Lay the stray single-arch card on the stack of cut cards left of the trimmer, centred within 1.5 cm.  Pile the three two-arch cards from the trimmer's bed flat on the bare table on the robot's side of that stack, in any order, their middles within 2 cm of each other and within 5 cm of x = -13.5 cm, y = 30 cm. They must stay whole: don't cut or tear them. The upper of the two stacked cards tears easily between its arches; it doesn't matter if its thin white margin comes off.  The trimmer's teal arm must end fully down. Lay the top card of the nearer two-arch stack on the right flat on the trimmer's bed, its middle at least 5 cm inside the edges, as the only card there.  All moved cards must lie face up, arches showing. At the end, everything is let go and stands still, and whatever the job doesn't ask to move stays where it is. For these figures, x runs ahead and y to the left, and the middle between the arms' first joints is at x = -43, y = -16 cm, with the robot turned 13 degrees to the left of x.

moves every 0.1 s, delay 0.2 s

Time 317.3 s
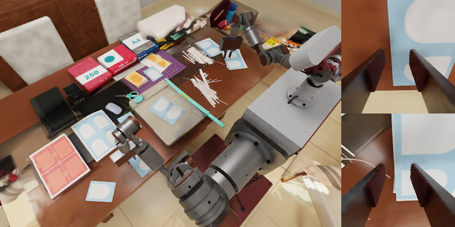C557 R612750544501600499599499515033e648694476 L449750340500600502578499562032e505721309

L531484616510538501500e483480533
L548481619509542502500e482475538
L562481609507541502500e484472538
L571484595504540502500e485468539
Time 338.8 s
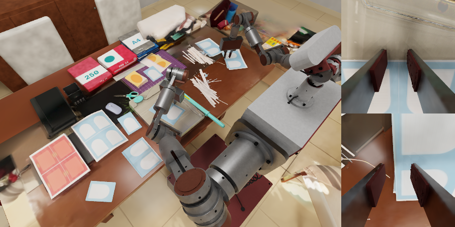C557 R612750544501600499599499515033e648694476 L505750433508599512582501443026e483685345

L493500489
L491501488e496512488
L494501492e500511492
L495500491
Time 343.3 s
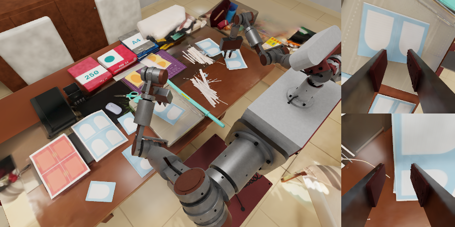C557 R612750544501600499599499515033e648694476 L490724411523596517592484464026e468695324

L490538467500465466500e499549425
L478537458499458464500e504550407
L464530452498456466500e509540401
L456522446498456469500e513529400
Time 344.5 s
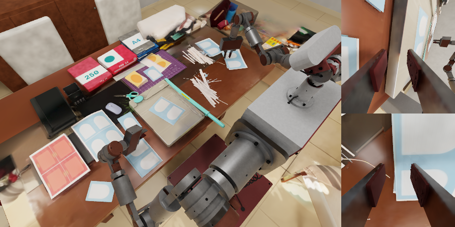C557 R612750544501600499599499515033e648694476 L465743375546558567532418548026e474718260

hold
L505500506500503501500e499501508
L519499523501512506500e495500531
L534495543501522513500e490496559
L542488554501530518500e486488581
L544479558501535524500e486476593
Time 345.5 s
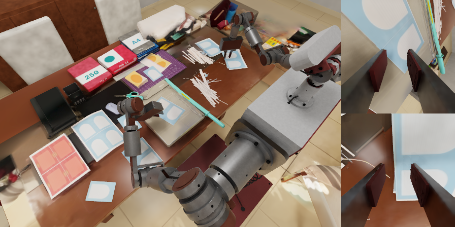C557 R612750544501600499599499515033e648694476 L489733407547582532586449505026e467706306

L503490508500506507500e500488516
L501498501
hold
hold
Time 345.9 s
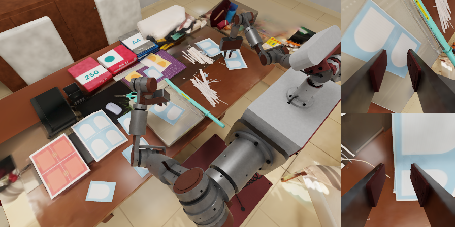C557 R612750544501600499599499515033e648694476 L491727413538588527592462493026e466698320

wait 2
L503502504500502501500e502498504
L511510513500506503500e506494514
L520520524499511507500e512489525
L527526531499516510500e518484535
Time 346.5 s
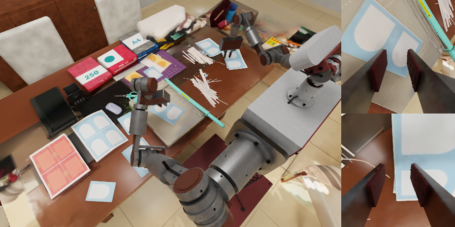C557 R612750544501600499599499515033e648694476 L493730414537590524593464489026e468696324

L530528535500520513500e523479540
L527528533500521516500e525476540
L520524531500521518500e526474538
L513519527500519517500e525476532
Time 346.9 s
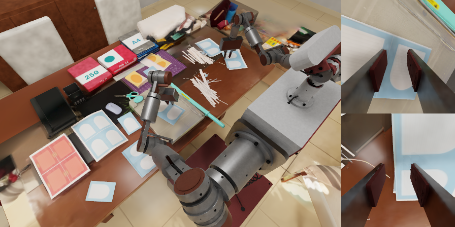C557 R612750544501600499599499515033e648694476 L504743428525596514591482463026e476689337

L507512521501514513500e520481523
L503506513501509508500e512489513
L502500505500503503500e505496505
hold
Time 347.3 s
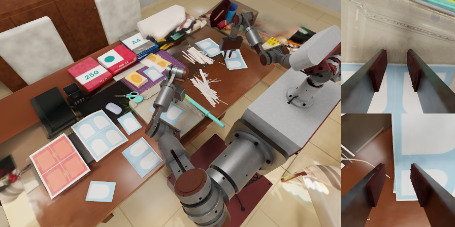C557 R612750544501600499599499515033e648694476 L508749436509599511582499443026e484681348

hold
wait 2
L500504500
L500507500
L501507500
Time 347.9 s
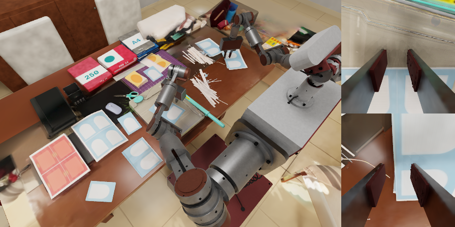C557 R612750544501600499599499515033e648694476 L508749437508599511582500443026e485681349

L499503498e505509496
L497501496e503511494
L497501495
L498501497
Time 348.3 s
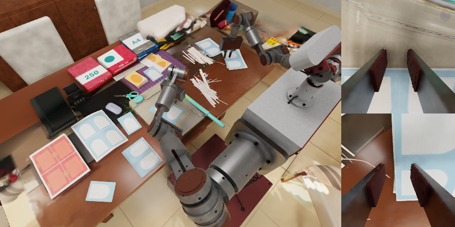C557 R612750544501600499599499515033e648694476 L507751437507599511583500444026e486682348

L498500497
L498500497
L498500497
L498500497
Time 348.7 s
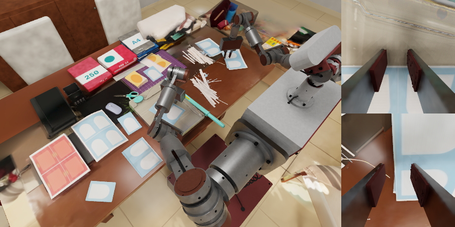C557 R612750544501600499599499515033e648694476 L507750436508599512582500443026e486684347

L498501497e501507496
L498500497e502507496
L499500497
L499500498
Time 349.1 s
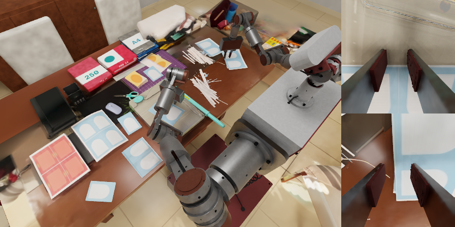C557 R612750544501600499599499515033e648694476 L505750434508599512582500443026e485685346

L499500498
L498500498
L498501498
L498501498
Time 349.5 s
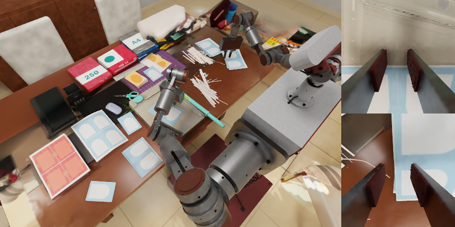C557 R612750544501600499599499515033e648694476 L505750434508599512582500443026e485686345

L499500498
L499500498
L499500498
L498500497
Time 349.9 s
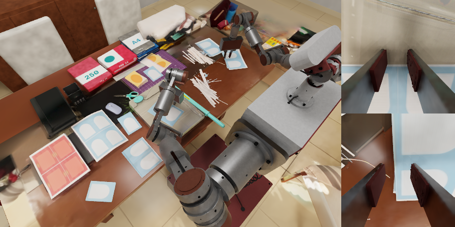C557 R612750544501600499599499515033e648694476 L505750433508599512582500443026e484687345

L499500498
hold
hold
hold
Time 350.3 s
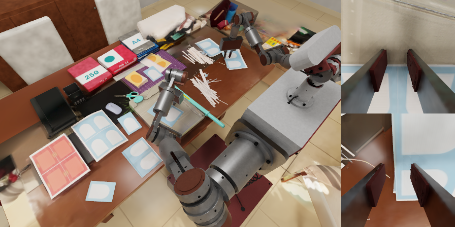C557 R612750544501600499599499515033e648694476 L504750432508599512582500443026e483688343

hold
L496500495
L493500490
L491501488
L494501492
L494501491
L493500489
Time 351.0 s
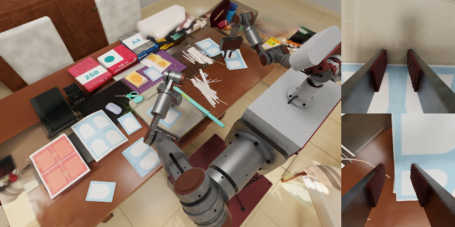C557 R612750544501600499599499515033e648694476 L502750428507599512582501443026e481690340

L491500488
L494500492
L494500492e500509492
L492500489e499510490
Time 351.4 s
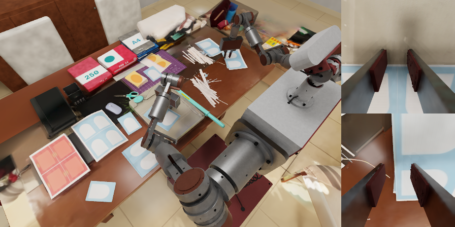C557 R612750544501600499599499515033e648694476 L498750424508599512582501443026e478692336

L492500489
L494501492
L494501492
L492500489
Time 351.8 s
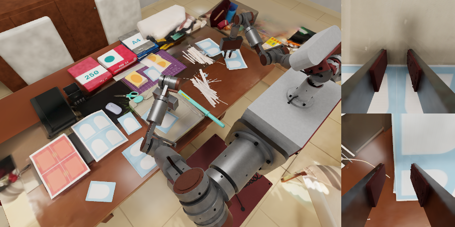C557 R612750544501600499599499515033e648694476 L496750420508599512582500443026e477695333

L492500488
L494500492
L494500492
L493500490e498508490
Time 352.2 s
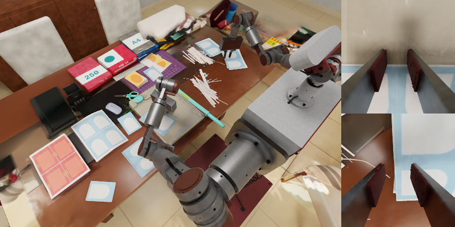C557 R612750544501600499599499515033e648694476 L493750416507599512582501443026e474697329

L492501488e499509489
L494501492
L498495498
L501488502
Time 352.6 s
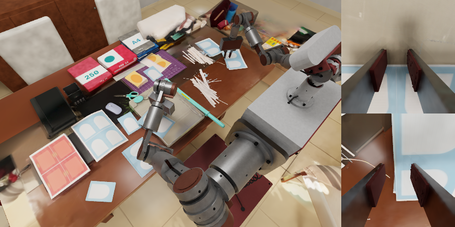C557 R612750544501600499599499515033e648694476 L490750412508599512582500443026e473698327

L501491502
L500491501501498499500
L500488500501497497500
L500486500500497497500
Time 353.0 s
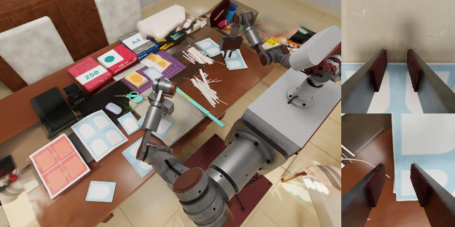C557 R612750544501600499599499515033e648694476 L490747411508599512583500444026e473698327

L500486500500497498500
L500486500500497498500
L500487500500497497500
L500487500500497497500
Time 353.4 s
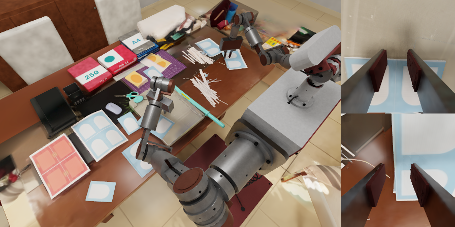C557 R612750544501600499599499515033e648694476 L490741411512599512586496448026e472697327

L500487500500496498500
L500486501500496498500
L500486500500497497500e492492501
L500485500501497497500e490492500
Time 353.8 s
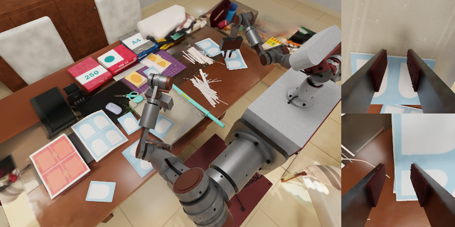C557 R612750544501600499599499515033e648694476 L490736411514598513588493453026e471695328

L499487500501497498500
L500487500500497498500
L500486500500497498500
L500486500500497497500
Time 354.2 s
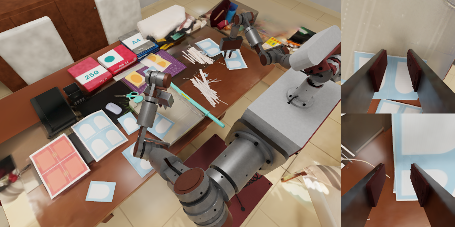C557 R612750544501600499599499515033e648694476 L490730411518597514590490457026e470693329

L500486500500497497500
L500486500500496498500
L500488500500497498500e493493500
L500494501e493495499
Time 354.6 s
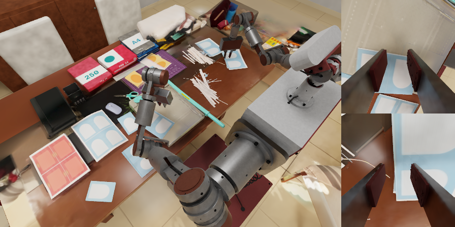C557 R612750544501600499599499515033e648694476 L490724411520597515591487462026e469691330

L499498500
hold
hold
L500505498500496496500e499507493
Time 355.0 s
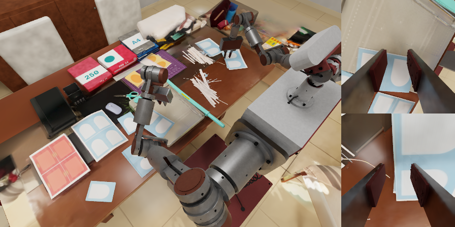C557 R612750544501600499599499515033e648694476 L490722411522596515591485462026e467692327

L500519490501487486500e497523473
L497533479501476474500e497541448
L490541467499466466500e500551425
L478539458499458464500e505551408
L465533451498455465500e510543398
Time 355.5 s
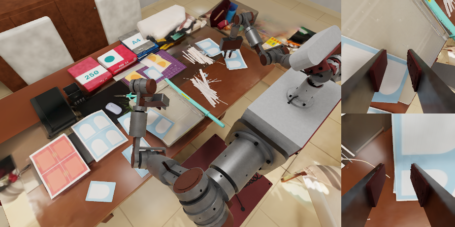C557 R612750544501600499599499515033e648694476 L489733404546584528588454493026e468703309

L455526446497456469500e513530398
L453517446497462475500e515517410
L459508454499470482500e513507428
L474504471499482491500e508502456
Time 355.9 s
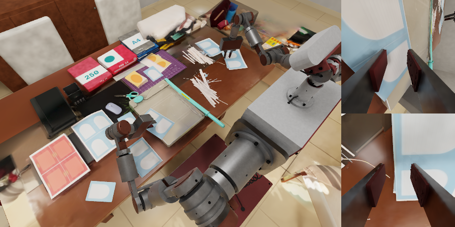C557 R612750544501600499599499515033e648694476 L472743383552561560546421541026e472717274

L491502488499494497500e503500484
L499500498
hold
hold
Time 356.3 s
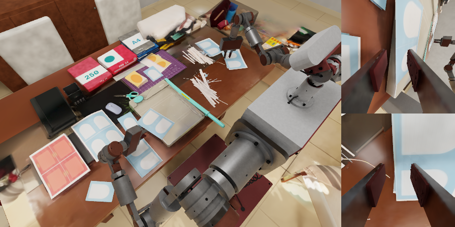C557 R612750544501600499599499515033e648694476 L465744375547558567532418548026e474718258

hold
L504503508e494497499
L513512523e481489498
L519520529e472483497
L516519520e477485498
L507509507e490493498
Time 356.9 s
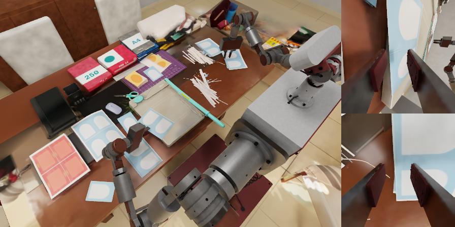C557 R612750544501600499599499515033e648694476 L470748383547557567532418547026e470716258

L502502501
hold
hold
hold
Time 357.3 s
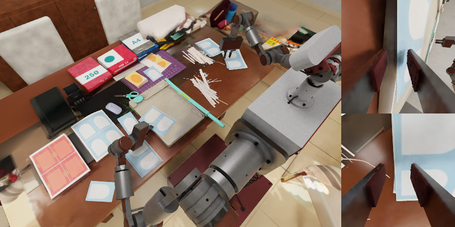C557 R612750544501600499599499515033e648694476 L472751385547557567532418547026e465713258

L502486505e496498504
L507457514e488493512
L512438518e483489518
L510448513e485490515
L504477505e493495506
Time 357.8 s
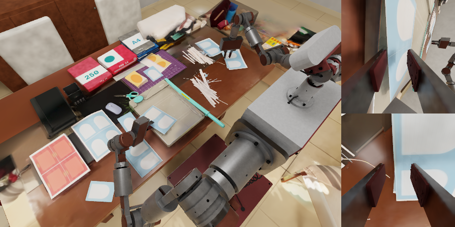C557 R612750544501600499599499515033e648694476 L475735390547557568531418548026e462711261

L500496501
hold
hold
hold
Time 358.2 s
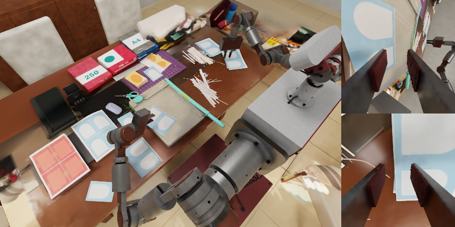C557 R612750544501600499599499515033e648694476 L476729392547557568532418547026e459709264

L500500500500500500473
L500500500500500500473
L500500500500500500491
hold
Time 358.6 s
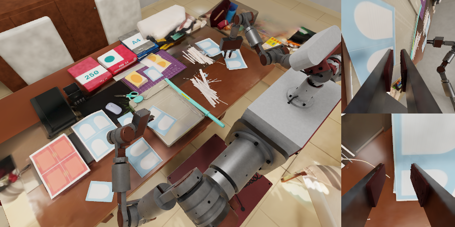C557 R612750544501600499599499515033e648694476 L476729392547557568532418547000e459709264

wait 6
L496501494e499499496
L485501477498501500500e496495486
L474499456496503499500e492489475
L467493441496506498500e489483466
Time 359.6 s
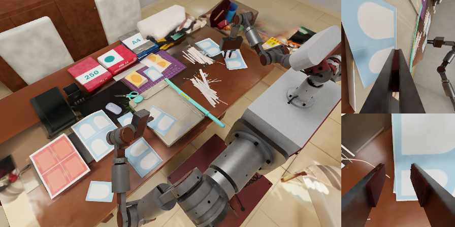C557 R612750544501600499599499515033e648694476 L473729387547558567532418548000e458707260

L466484431497508499500e488479461
L469473429499508500500e489476460
L476466432502509499500e491475463
L482464439503510500500e492476467
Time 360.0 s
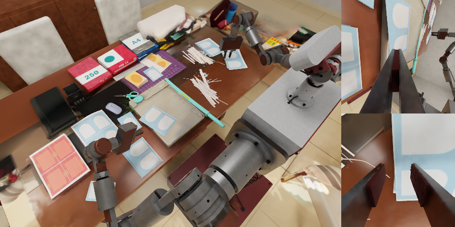C557 R612750544501600499599499515033e648694476 L460723359555559559537420547000e454700246

L489469455503508501500e494481477
L494479474503505501500e497488486
L498492489e499495494
L500498498
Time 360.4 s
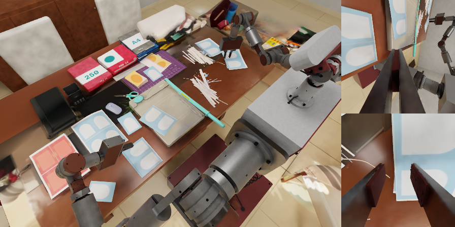C557 R612750544501600499599499515033e648694476 L454710339561557555543418538000e452692235

hold
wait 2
L498519502e505507501
L496561503500499499500e517521502
L501592499e527530502
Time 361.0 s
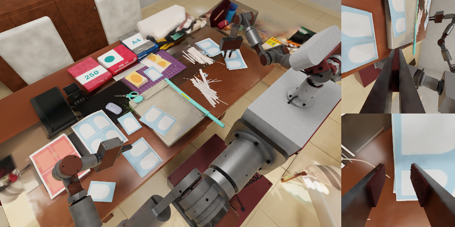C557 R612750544501600499599499515033e648694476 L454712339561557554543418538000e454694234

L506580495499500500500e524525502
L505537497e511511501
L502507500
hold
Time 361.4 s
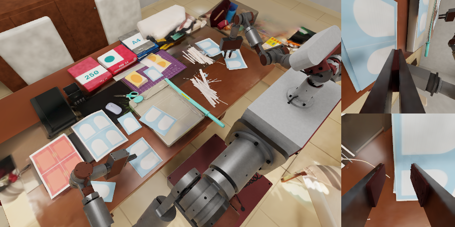C557 R612750544501600499599499515033e648694476 L456742338562557554542418539000e461701235

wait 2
L498506498500500500527
L496511497500500500527
L496512496500500500514
L497509497
